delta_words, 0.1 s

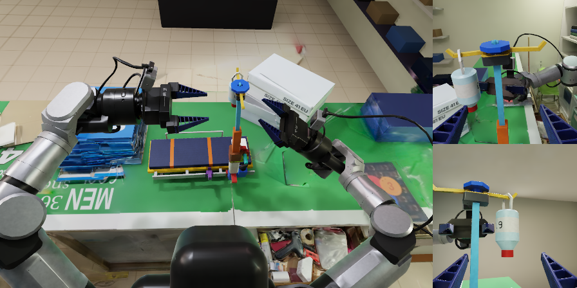R 152 500 485, -80 -58 18, 22 0 98, 80. L -12 441 438, 100 -4 7, 7 3 -100, 79. Camera 922, 3 81 59, 100 -4 0

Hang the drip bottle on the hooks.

R right 5 down 5 near 1 tipaway 0 close 1 L left 8 down 2 away 1 tipaway 0 open 1
